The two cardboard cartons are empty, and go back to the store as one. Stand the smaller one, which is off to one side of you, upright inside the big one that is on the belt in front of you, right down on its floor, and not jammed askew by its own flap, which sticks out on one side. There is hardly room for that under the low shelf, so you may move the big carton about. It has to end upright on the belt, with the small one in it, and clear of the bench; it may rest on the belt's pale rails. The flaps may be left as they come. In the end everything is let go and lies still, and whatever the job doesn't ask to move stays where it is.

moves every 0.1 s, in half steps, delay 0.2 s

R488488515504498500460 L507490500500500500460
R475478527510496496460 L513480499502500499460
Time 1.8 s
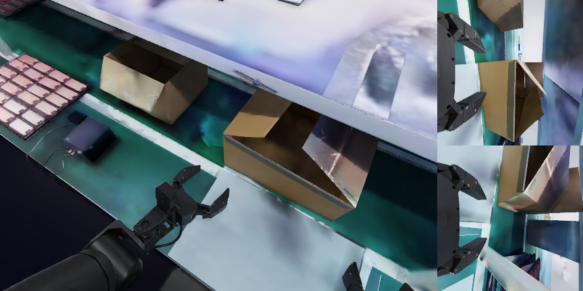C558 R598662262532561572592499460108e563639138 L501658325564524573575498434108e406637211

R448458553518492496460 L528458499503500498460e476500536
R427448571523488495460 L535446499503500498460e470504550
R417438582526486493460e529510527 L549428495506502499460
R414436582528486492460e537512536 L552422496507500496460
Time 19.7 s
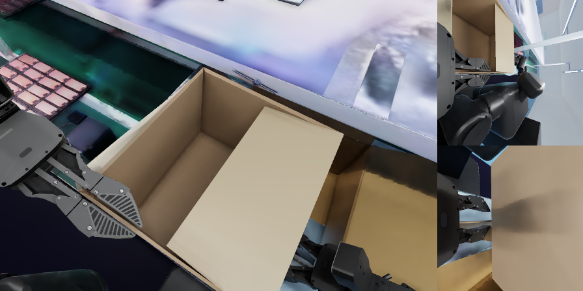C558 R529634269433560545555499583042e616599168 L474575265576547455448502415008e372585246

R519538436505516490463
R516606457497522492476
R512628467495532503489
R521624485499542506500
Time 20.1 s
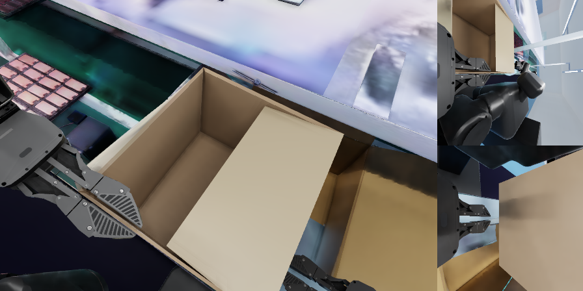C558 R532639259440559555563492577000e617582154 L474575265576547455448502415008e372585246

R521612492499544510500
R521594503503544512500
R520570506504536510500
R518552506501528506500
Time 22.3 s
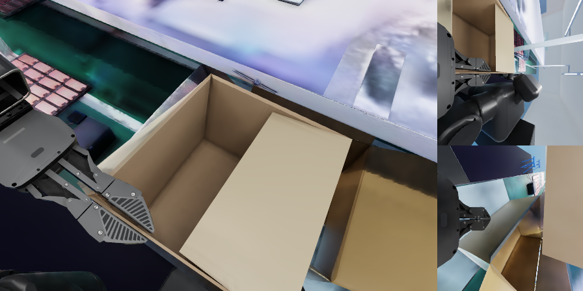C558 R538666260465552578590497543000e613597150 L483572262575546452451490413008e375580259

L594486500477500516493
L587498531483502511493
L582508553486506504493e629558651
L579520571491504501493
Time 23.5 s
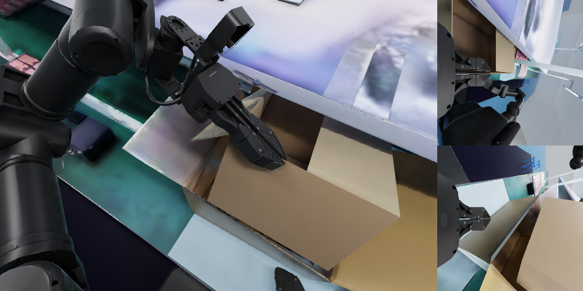C558 R538666260465552578590497543000e613597150 L527585296571546447453476415008e412588310

L492560479512502493493
L490532480508502497493
L496510490e486492492
Le493490497
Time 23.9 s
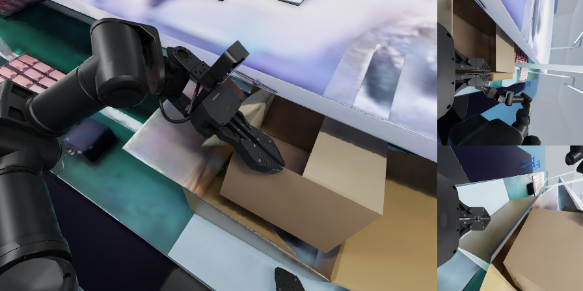C558 R538666260465552578590497543000e613597150 L528597296574547451452486413008e407592307

L501498497
L501498497
L498496497
L499498498
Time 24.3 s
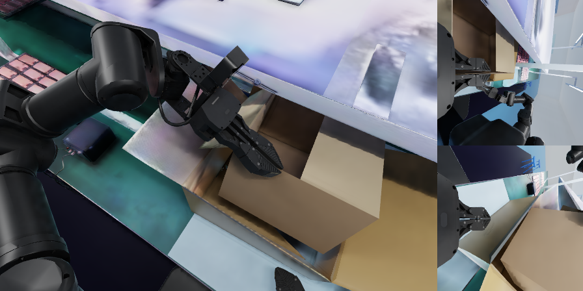C558 R538666260465552578590497543000e613597150 L528597296573547451452486413008e406591306

hold
hold
hold
hold
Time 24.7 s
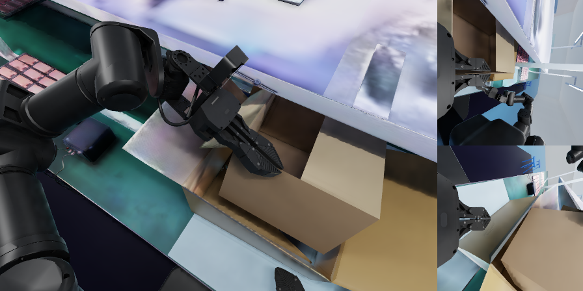C558 R538666260465552578590497543000e613597150 L528597296574547452451488414008e404591305

L497522495504500495493
L494546490509500492493
L490582485510500494493
L490600480512502493493
L488608481508502495493
L492608484505500497493
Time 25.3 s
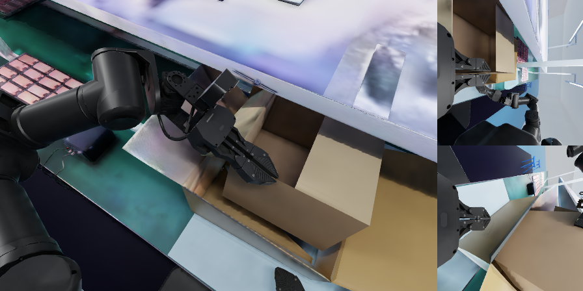C558 R538666260465552578590497543000e613597150 L526612294577546456450500413008e398592300

L495604489503500498493
L495598489
L497582495
L498566497
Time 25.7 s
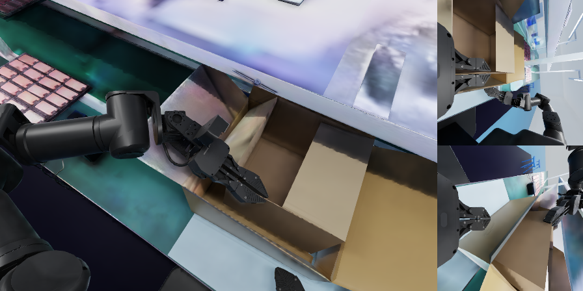C558 R538666260465552578590497543000e613597150 L526630292578546458450505414008e395593297

L499534498
L501512497
hold
hold
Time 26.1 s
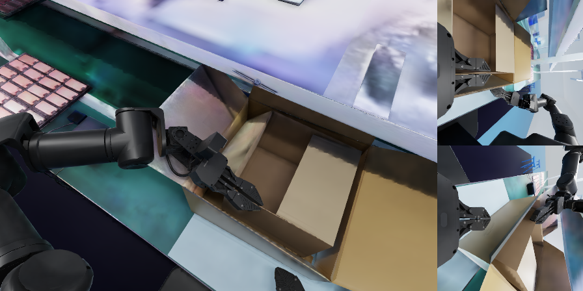C558 R538666260465552578590497543000e613597150 L525638292578546457450503413008e395596296

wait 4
L498498501502500499521
L494494501502500499521
L485478507498500501517
L480462510498500501507
L464446506501498502500
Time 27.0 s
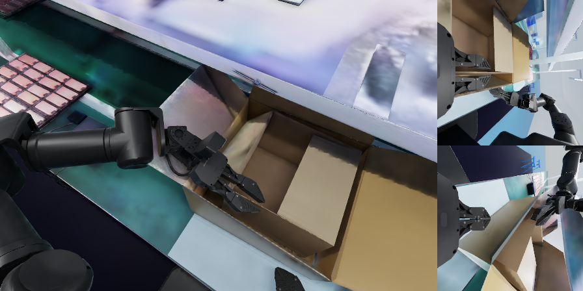C558 R538666260465552578590497543000e613597150 L524634293579544457450504413026e392592294

L447438495501494502500
L423464470501480502472
L403492450500468504472
L400552445495460510482
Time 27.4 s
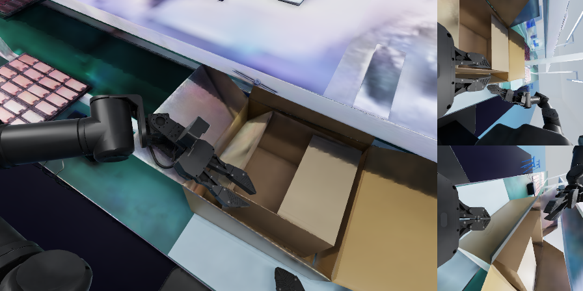C558 R538666260465552578590497543000e613597150 L515623292582544464457507410018e386578285

L413590458493454511500e481424397
L447620472489460509500e486500466
L484628489492466503500
L497632492494476501500
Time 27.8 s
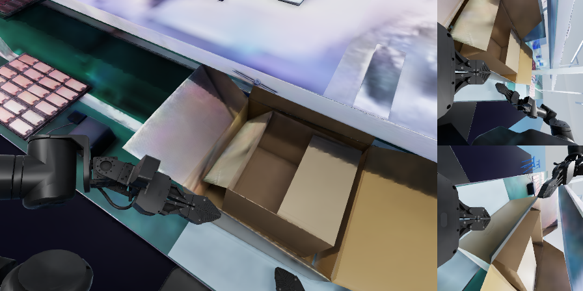C558 R538666260465552578590497543000e613597150 L499637285587548489485505401000e380562269

L500634493493484504500
L502606496495492503500
L500576496
L497542499
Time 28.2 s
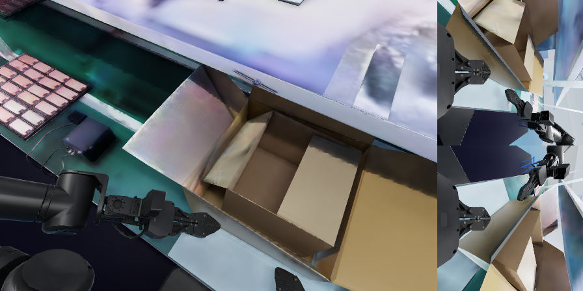C558 R538666260465552578590497543000e613597150 L501662284588547500498503400000e380576278

L494520499
L494510499
L493508497
L493508497
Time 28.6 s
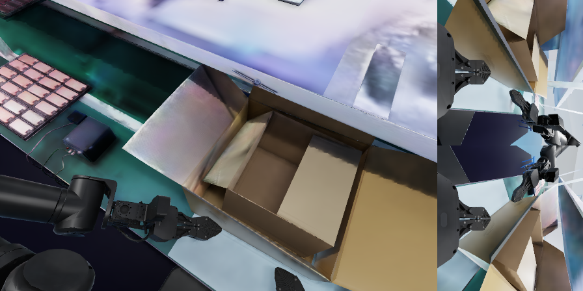C558 R538666260465552578590497543000e613597150 L501665284588547499498503400000e381580281

L494506499
L497504499
hold
hold
hold
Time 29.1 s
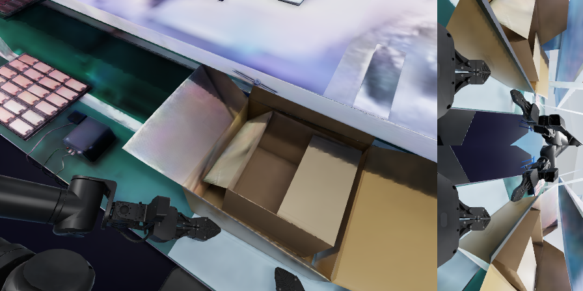C558 R538666260465552578590497543000e613597150 L500666284588548500498503400000e382580281

R515500512 L510502515
R527502525 L519502531
R536500539 L526496542
R532498544 L527496547
R531498549 L529496558
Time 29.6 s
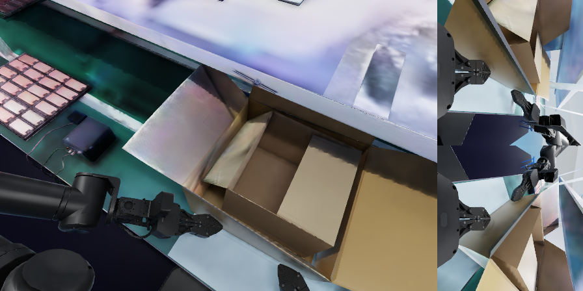C558 R541667264464552577590498544000e613598151 L503667287587549498497501400000e382582282

R533498553 L530494559
R535496556 L531494558
R535494556 L531494558
R535494556503504498500 L531494561503500498500
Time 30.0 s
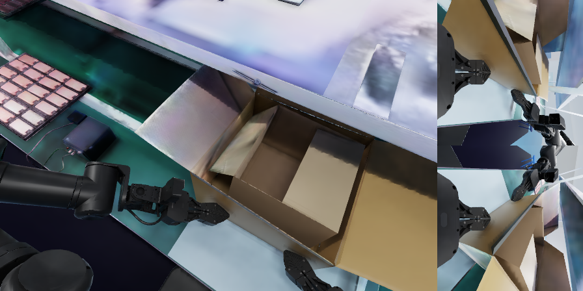C558 R547667274463553577590498544000e612604154 L509667298587549498497501400000e385587286

R535494556 L530492559
R534494554 L530494559503500501500
R535494556 L530494559
R535492556502504499500 L531490561
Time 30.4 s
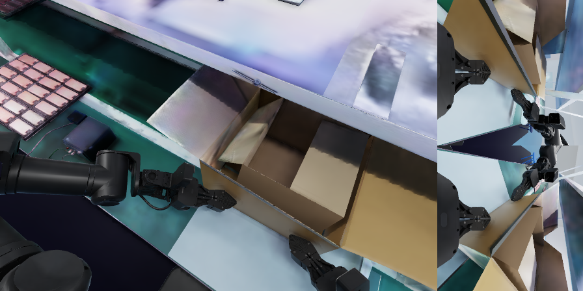C558 R551668282464553577590498543000e612609157 L513668306587549497496501400000e388592290

R535492556 L530492559503500498500
R535492556e490534525 L531490558
R538492557e489534528 L531492558
R539492556 L531492558
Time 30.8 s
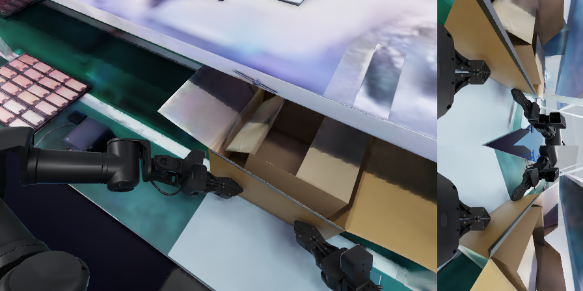C558 R557668293465553577590498543000e610616164 L520668318587549496495502400000e393597295

R537492555504504500500 L531492558
R533490550 L528490553
R531494542 L525490548
R520496525 L516490530
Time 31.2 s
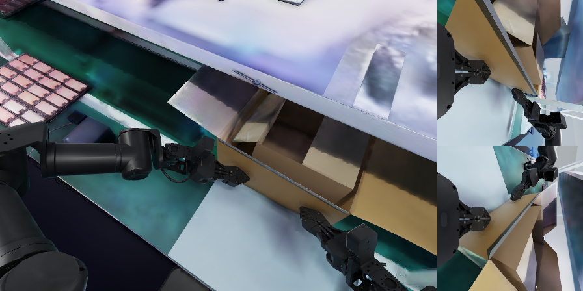C558 R563667303465552578591498542000e609621168 L525668327587549496495502400000e398600298

R509494511 L508490516e508494509
R505496504 L503492508
R505496504 L503492508
R504494502 L503492508
